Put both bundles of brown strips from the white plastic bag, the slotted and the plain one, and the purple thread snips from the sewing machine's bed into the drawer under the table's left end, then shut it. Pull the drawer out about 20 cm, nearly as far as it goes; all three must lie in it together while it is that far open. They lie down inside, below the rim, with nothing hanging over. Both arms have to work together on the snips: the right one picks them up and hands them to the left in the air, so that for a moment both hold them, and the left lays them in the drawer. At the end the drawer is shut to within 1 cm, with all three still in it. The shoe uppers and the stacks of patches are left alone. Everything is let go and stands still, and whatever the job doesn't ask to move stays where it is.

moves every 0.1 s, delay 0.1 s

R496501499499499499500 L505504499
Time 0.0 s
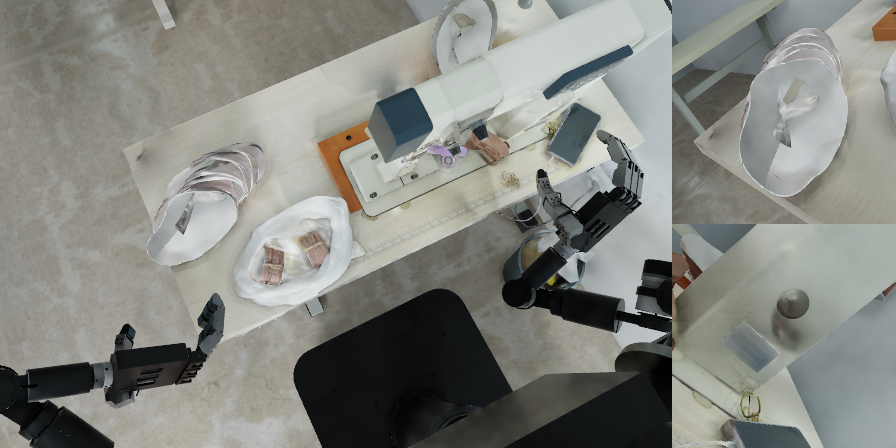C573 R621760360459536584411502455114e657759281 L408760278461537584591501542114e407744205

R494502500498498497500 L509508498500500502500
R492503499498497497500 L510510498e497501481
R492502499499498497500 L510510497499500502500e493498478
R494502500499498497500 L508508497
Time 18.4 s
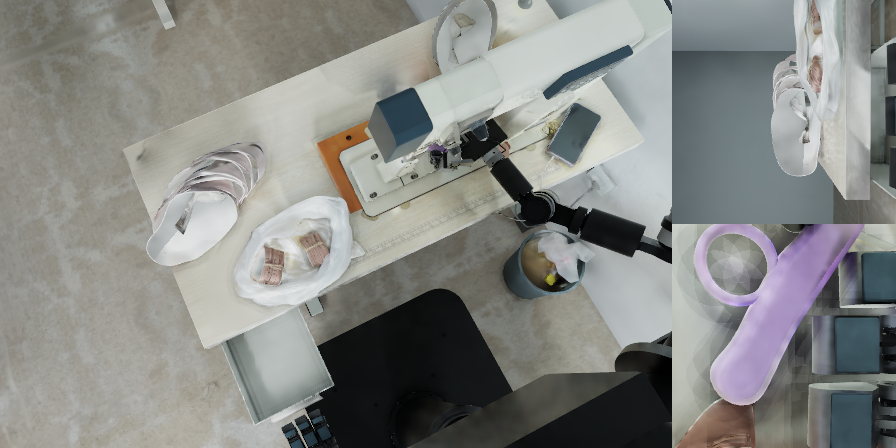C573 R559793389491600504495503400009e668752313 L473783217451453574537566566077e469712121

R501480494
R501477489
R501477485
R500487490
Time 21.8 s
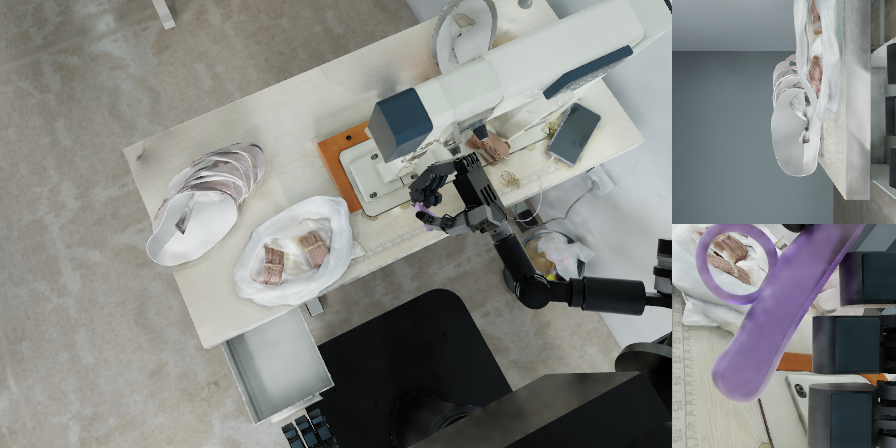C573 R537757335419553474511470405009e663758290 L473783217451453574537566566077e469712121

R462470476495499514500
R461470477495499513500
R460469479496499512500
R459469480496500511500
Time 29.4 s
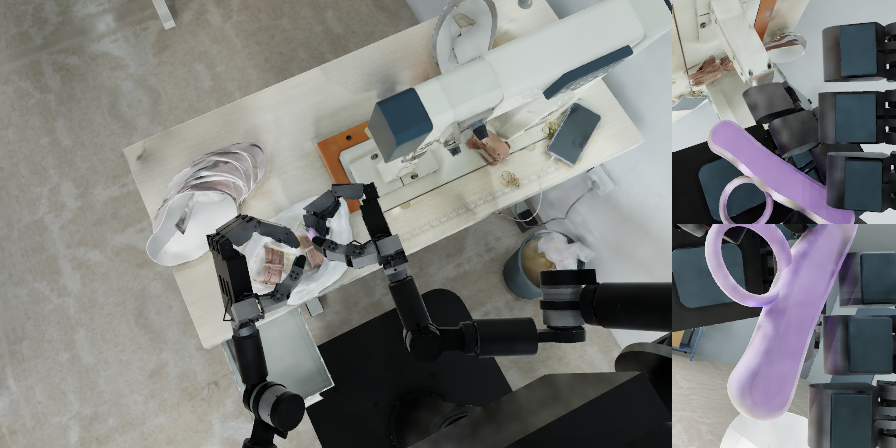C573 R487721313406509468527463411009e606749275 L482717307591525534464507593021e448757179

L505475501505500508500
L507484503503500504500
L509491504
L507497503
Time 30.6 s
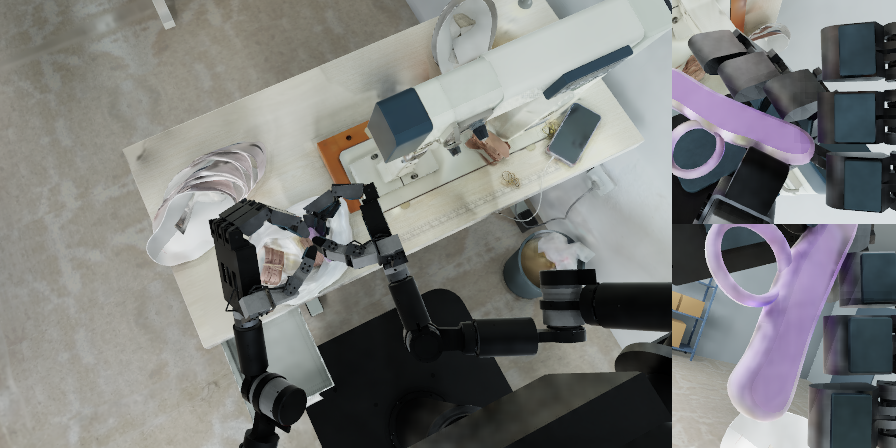C573 R487721313406509468527463411009e606749275 L487709308589530535463500593021e452758183

L502500501
L502500500
L503500500
L503500501
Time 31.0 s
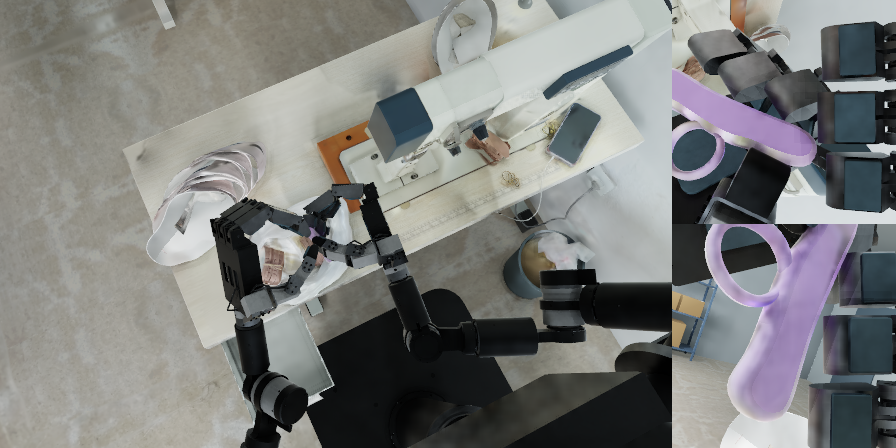C573 R487721313406509468527463411009e606749275 L488709309588530536463500593021e453758183

L502500501
L502500500
L503500500
hold
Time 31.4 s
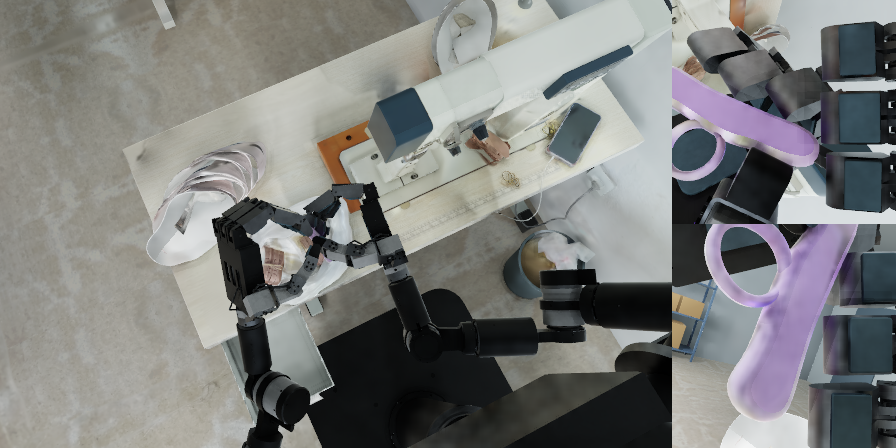C573 R487721313406509468527463411009e606749275 L489709309588531536463500593021e453758183

hold
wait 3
L495501498
L489503495
L489504495
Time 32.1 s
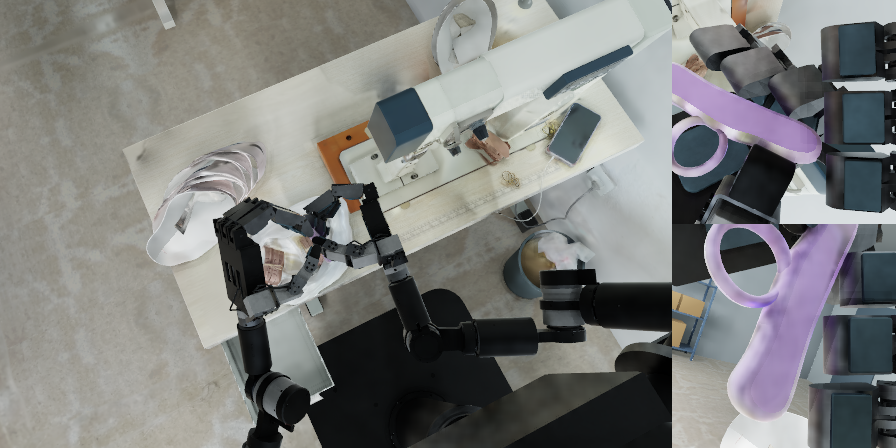C573 R487721313406509468527463411008e606749275 L488710308589531535464500593021e451758183

L491506495501500503506
L492508495501500504506
L493508495501500503500
L496505497501500502500
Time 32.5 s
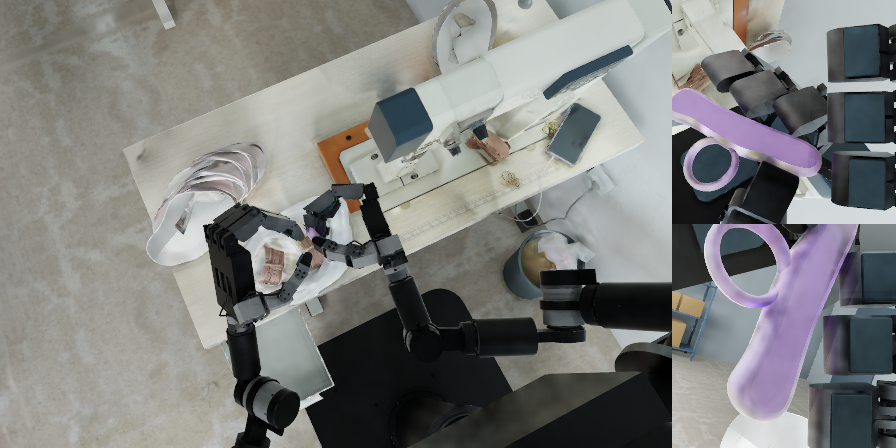C573 R487721313406509468527463411008e606749275 L484712306588533535464497593026e445757181

L499505499501501503500
L500508499501501503500
L501508499501500503500
L501507499502500502500
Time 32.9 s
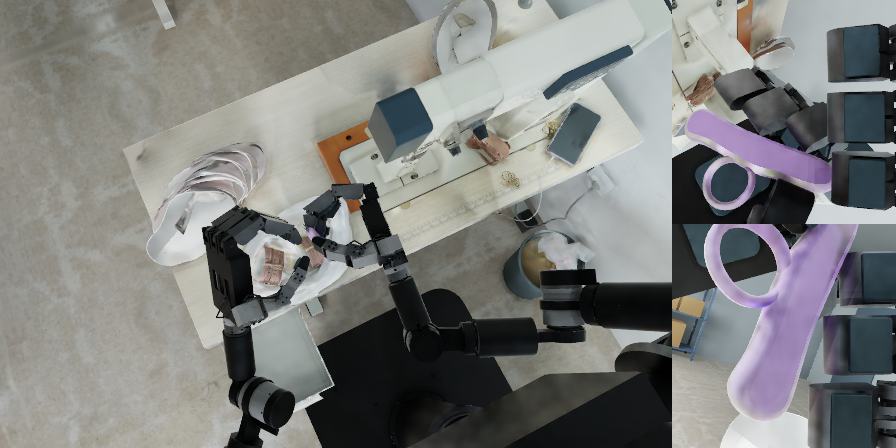C573 R487721313406509468527463411008e606749275 L484716305586536535465494593026e441757181

L500504500
L501503500500500501505e503501500
L502504500500500502505e503501500
L502505501
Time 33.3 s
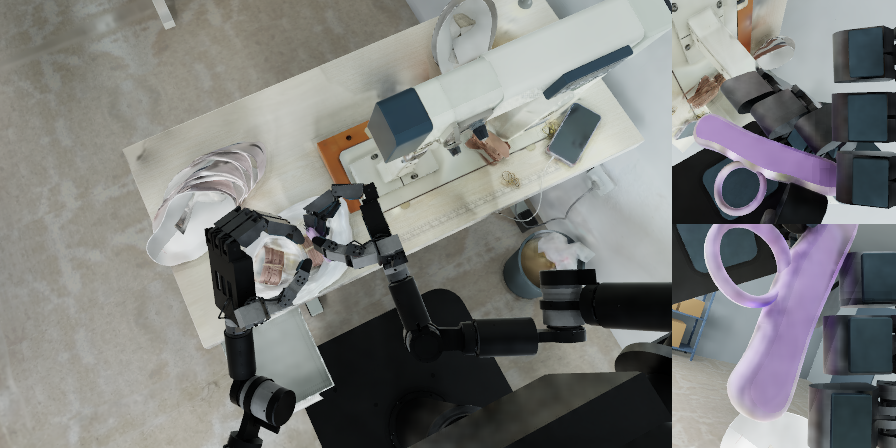C573 R487721313406509468527463411008e606749275 L484717305586537535465493593030e440757181

L501503500
L502500501
L503499502
L503499502
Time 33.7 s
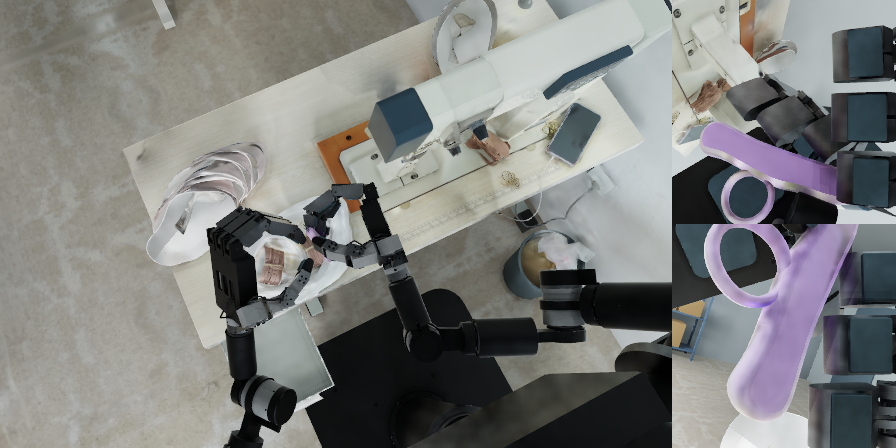C573 R487721313406509468527463411008e606749275 L485718306586537535465493593030e440757182

L502499501
L501499501
L501499501
L502499502
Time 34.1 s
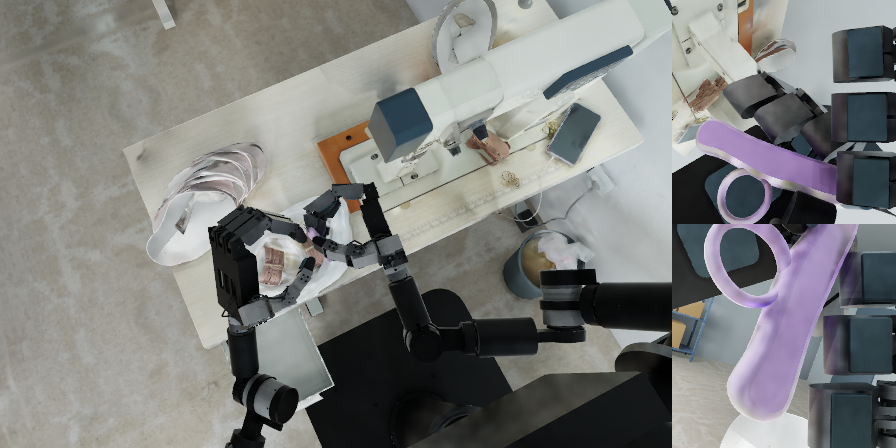C573 R487721313406509468527463411008e606749275 L486717306586537535465493593030e441757182

L501499501
L501497502
L502496504
L502497503
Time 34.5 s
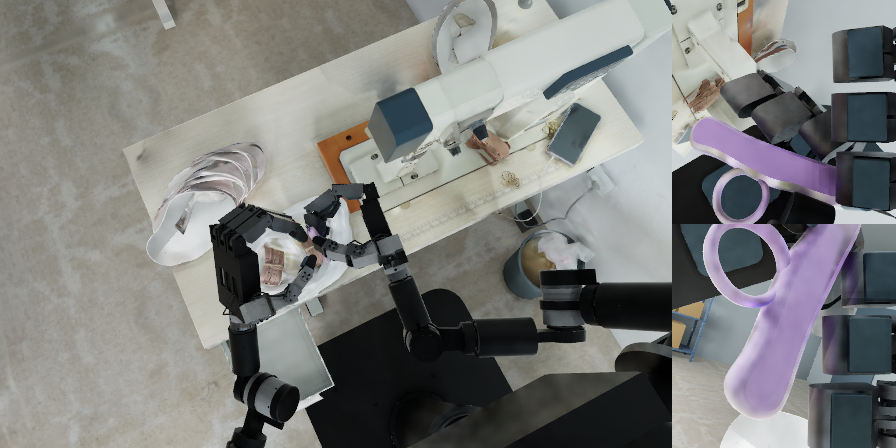C573 R487721313406509468527463411008e606749275 L486717307586538535465493593030e442757183

L501498502
L501499502
hold
hold
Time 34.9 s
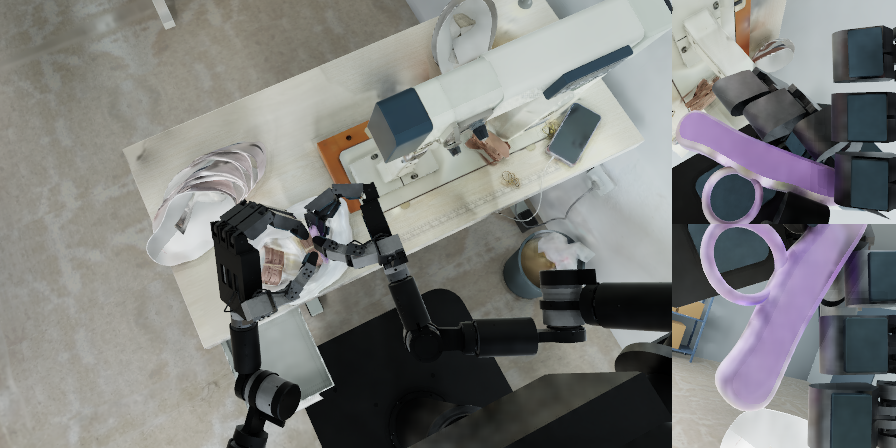C573 R487721313406509468527463411008e606749275 L487716308586538535465492593030e442757184

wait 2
L496503497
L491505495500499499500
L493504496
L496507498498497495500
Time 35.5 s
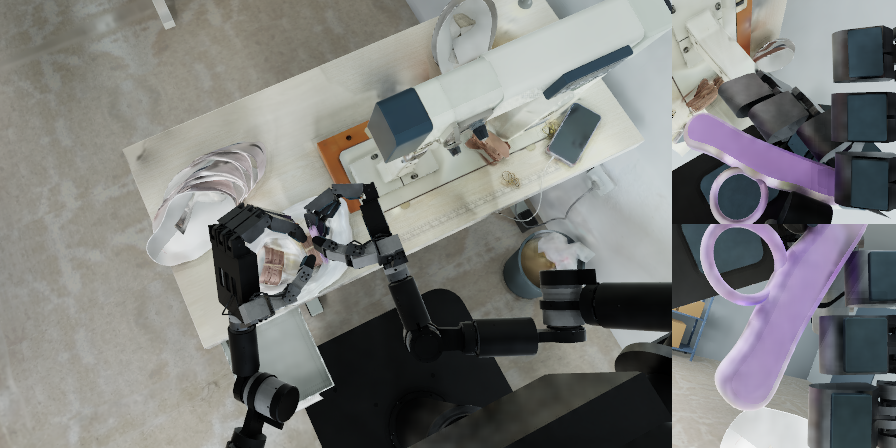C573 R487721313406509468527463411008e606749275 L485718306586536536464494593030e445757181

L497512498496495491500
L498514498496494490500
L498513499496494490500
L498510499496495492500
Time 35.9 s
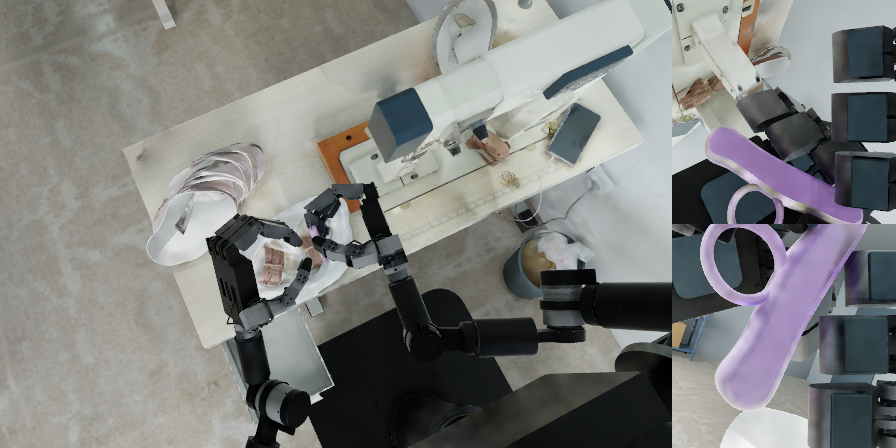C573 R487721313406509468527463411008e606749275 L483723306587526542456505590030e453757177

L500511499497495492500
L501513499497495492500
L501514500496495492500
L500511500497496493500
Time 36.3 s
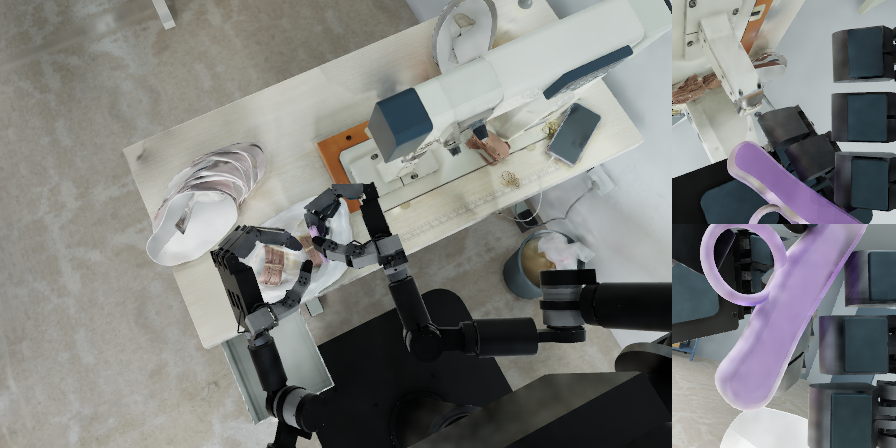C573 R487721313406509468527463411008e606749275 L483728306586519546451514586030e461756175

L501511500498496494505
L501513500497496494505
L502514500497496493500
L502513500497496493500
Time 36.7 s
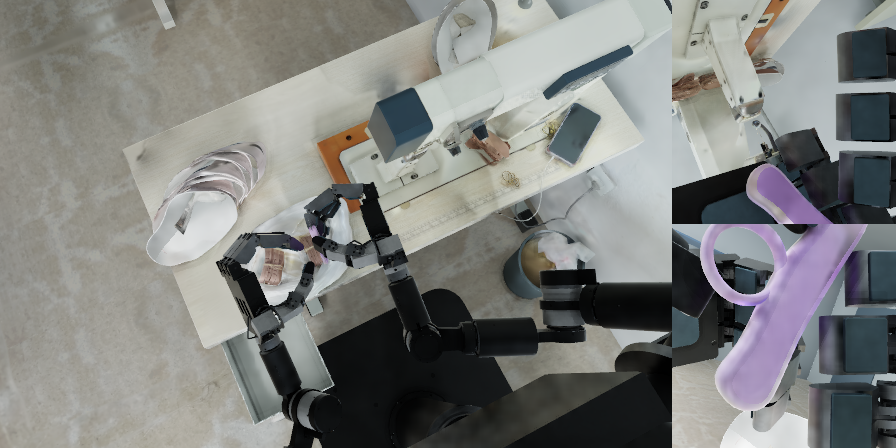C573 R487721313406509468527463411008e606749275 L484733306585513551447522582034e468755173

L501509500498497495500
L502508501499498496500
L504510501498497496500
L504509501498497496500
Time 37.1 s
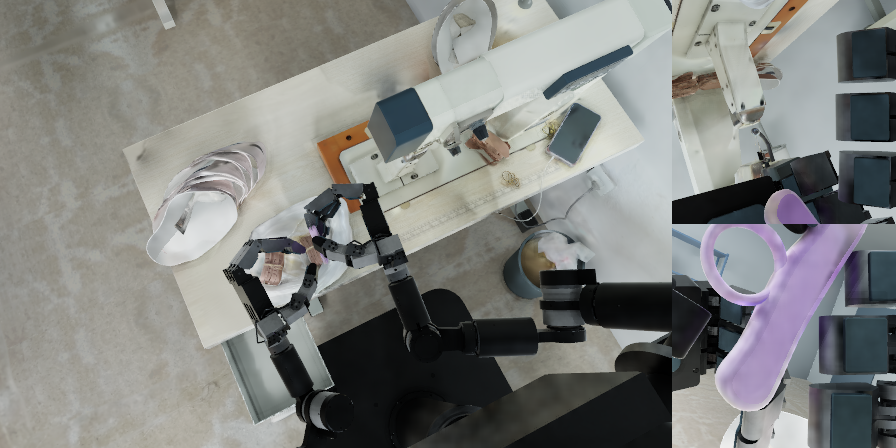C573 R487721313406509468527463411008e606749275 L485738306584509554446528579034e473754174

L504508501499498496500
L503507500499498497500
L503506500498498497500
L502504500
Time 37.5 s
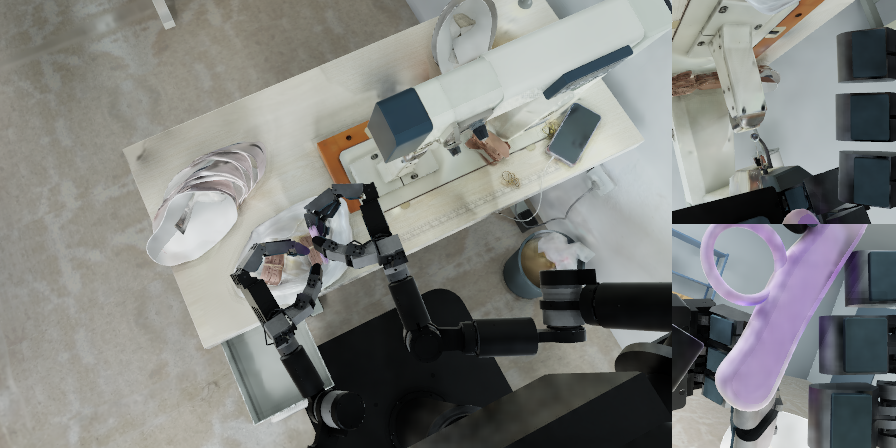C573 R487721313406509468527463411008e606749275 L487741306582505557445533577034e477753174

L503502501
L504501502
L505502502500499499500
L504502501
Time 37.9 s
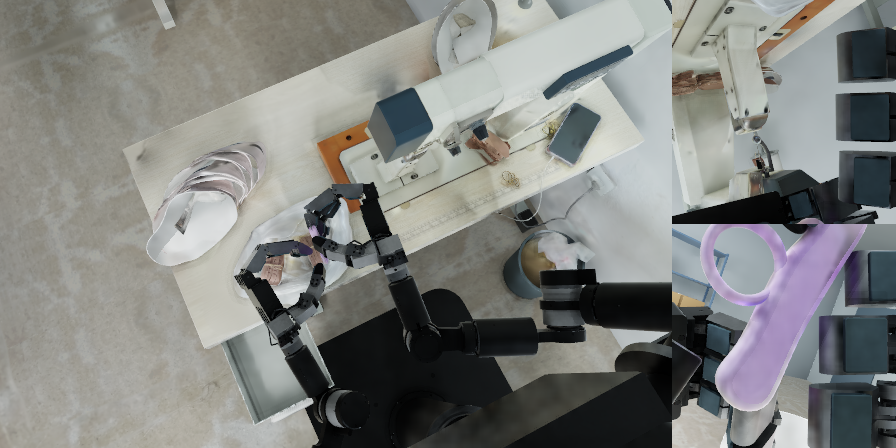C573 R487721313406509468527463411008e606749275 L488742307582505557445534576034e479752175

L504501501
L503501501499499499500
L503501501
L503501501
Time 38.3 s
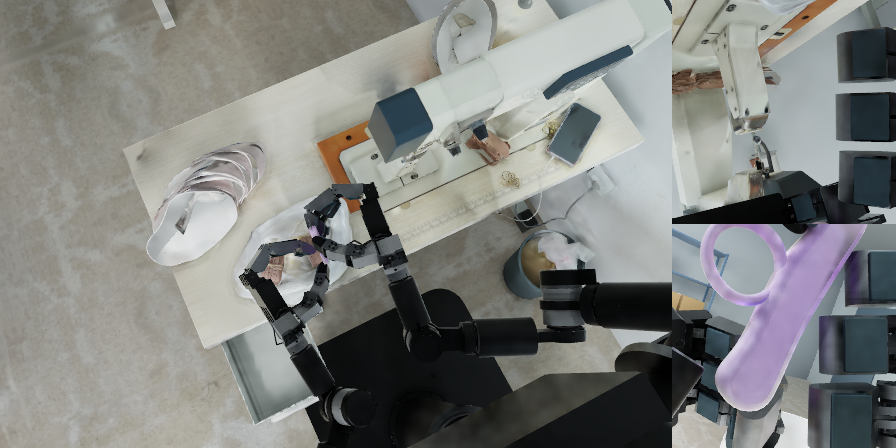C573 R487721313406509468527463411008e606749275 L490742307581504558444535575034e481752176

L503501501
L502501501
L501501500
L502500500
